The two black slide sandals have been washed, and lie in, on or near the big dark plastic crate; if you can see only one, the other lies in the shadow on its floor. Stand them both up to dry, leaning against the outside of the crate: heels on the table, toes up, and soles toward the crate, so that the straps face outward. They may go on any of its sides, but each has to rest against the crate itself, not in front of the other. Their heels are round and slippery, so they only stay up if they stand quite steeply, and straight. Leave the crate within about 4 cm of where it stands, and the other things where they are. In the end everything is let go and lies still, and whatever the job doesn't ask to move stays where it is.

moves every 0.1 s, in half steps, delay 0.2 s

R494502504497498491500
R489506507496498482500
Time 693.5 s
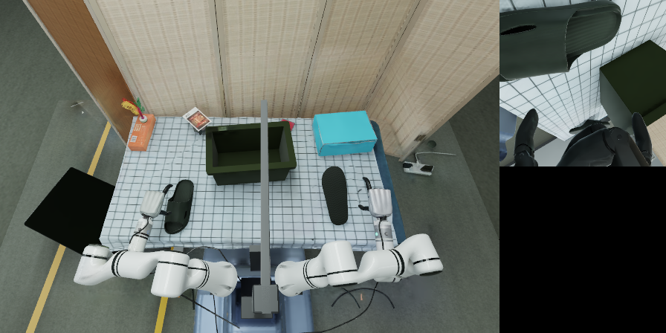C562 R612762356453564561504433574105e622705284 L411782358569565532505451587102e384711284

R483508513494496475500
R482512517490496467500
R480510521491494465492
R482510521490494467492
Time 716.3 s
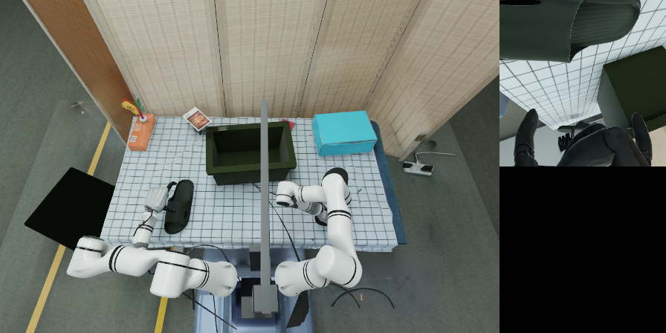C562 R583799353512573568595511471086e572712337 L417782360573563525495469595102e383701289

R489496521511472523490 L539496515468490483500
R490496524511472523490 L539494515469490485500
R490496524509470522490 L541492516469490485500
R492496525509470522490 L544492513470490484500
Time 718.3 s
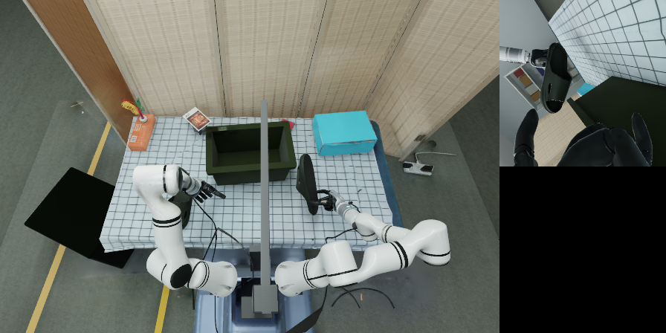C562 R565782358408510537535559573086e621692287 L467770359593534515463581547102e448652322

R447492470514468522490 L556482483470490488500
R446496473512470521490 L554482484470488488500
R443498475512470521490 L554482484470488488500
R442500477512468521490 L554482482470488488500
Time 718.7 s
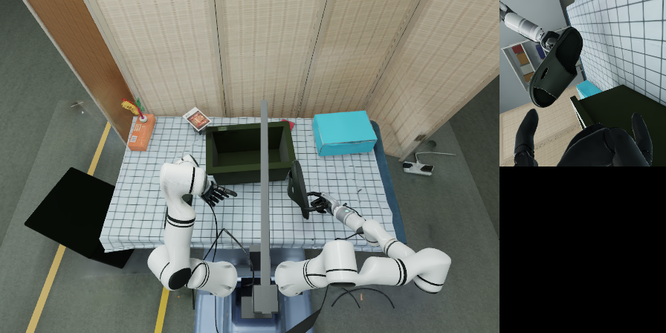C562 R556781352401494516510554583086e622707273 L479766355594529519467592523102e460655323

R441500480511468523490 L554484482468488487500
R441498482511468523490e464582513 L557484481468488487500
R440496484513468523490e462576525 L557484481468486487500
R449498483512470521490 L554484482470488488500
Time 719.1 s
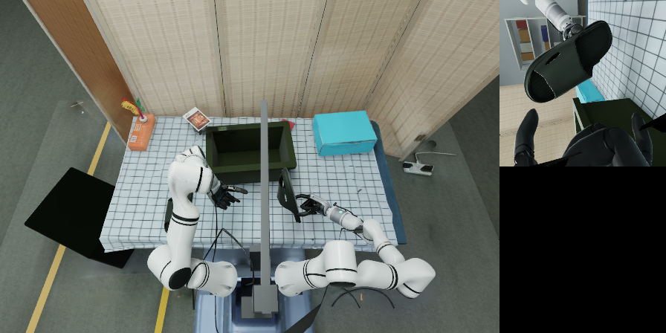C562 R546783348402480493485547587086e617723271 L491762353594525524475597498102e463660325

R456492487508476520490 L547484484476490490500
R463492490508480515490 L538486487482492492500
R477492494505488510490 L522494492489496494500
R488492498503496505490 L516496495491496495500
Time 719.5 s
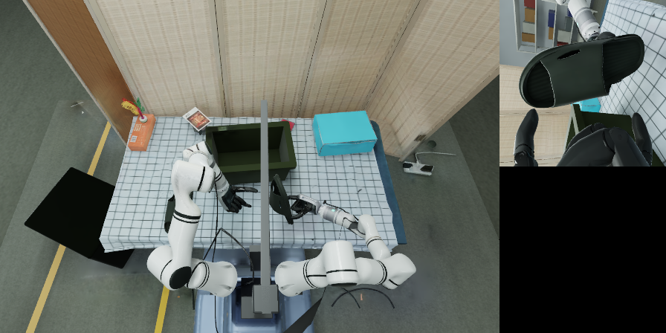C562 R538784345408470473463537585086e611735277 L501759349593523528483596478102e464664328

R494492498 L519494494491494497500
R494494498 L522492492491496495500
R496496499 L517494493493496496500
R496496499 L514496496492496497500
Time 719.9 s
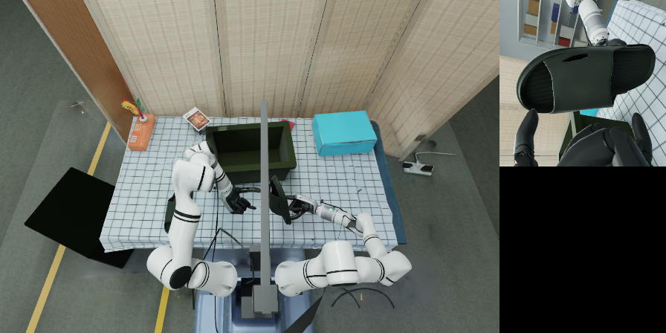C562 R536783345410469470460535585086e609736279 L505757348593522530487595470102e464666329

R496496499 L514496496492496497500
R496496499 L516494495493498496500
L514494496492498497500
L507498498
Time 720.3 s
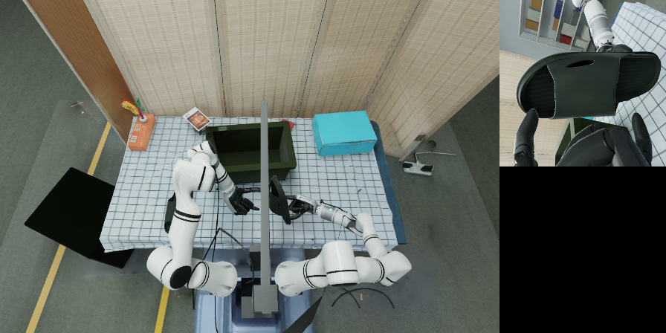C562 R535783345410468470460534585086e609736279 L508756347592522531490593465102e464667330

hold
hold
hold
L506502502501504496500
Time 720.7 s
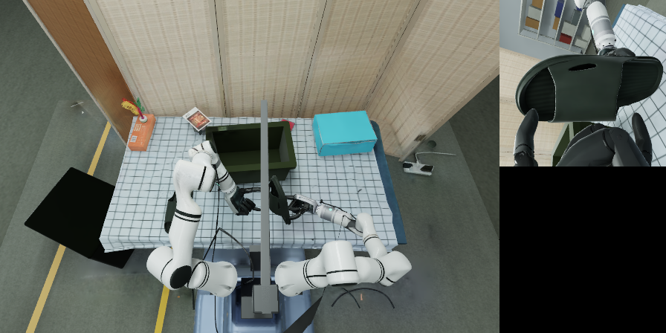C562 R535782345410468470459534585086e609736279 L509756347592522532490592463102e464668330

L511506504504510493500
L509506505504508495500
L507506504501508496500
L509506505504512495500
L508506503503510497500
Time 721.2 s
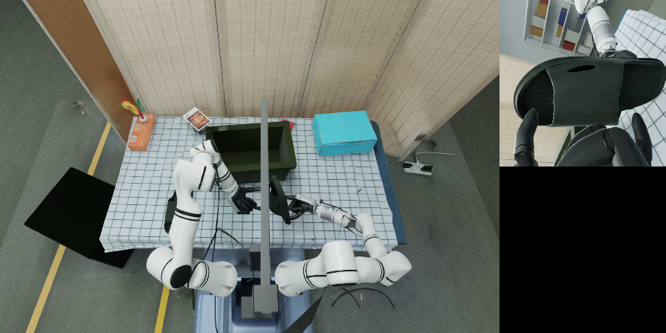C562 R535782345410468470459534585086e609736279 L511757348594518527492593465102e463670332

L508504501
L510504501
L512504502
L514502503
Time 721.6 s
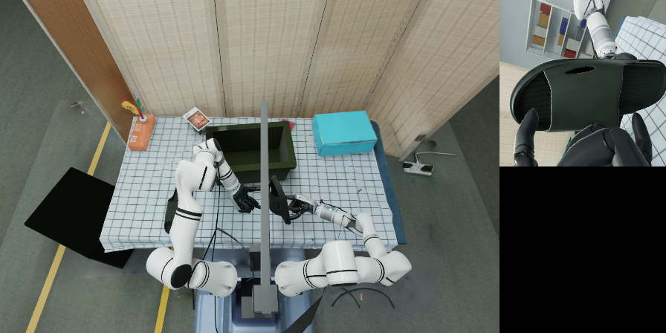C562 R535782345410468470459534585086e609736279 L513758349596516523492594467102e464673333

L516502503
L516502503
L515502501
L515500501
